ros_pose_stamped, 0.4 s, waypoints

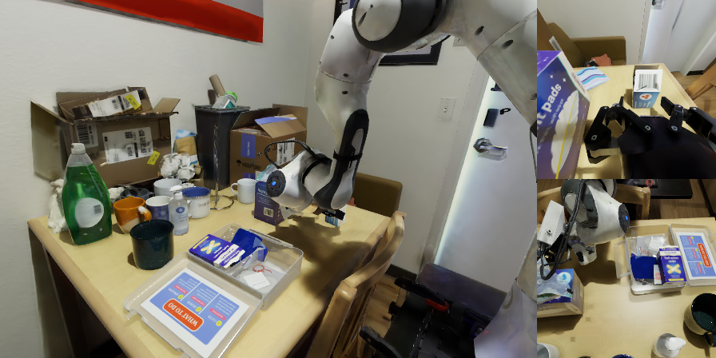R 503 -310 46, -6 -86 -50, -100 7 0, 83. Camera 127 490 451, 61 -73 -32, -76 -65 5
pose: {position: {x: 0.5032, y: -0.3102, z: 0.0460}, orientation: {x: 0.591, y: -0.634, z: 0.338, w: 0.366}}
gripper: {position: 0.0830}

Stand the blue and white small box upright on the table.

pose: {position: {x: 0.5156, y: -0.1810, z: 0.1338}, orientation: {x: 0.505, y: -0.773, z: 0.296, w: 0.244}}
gripper: {position: 0.0829}
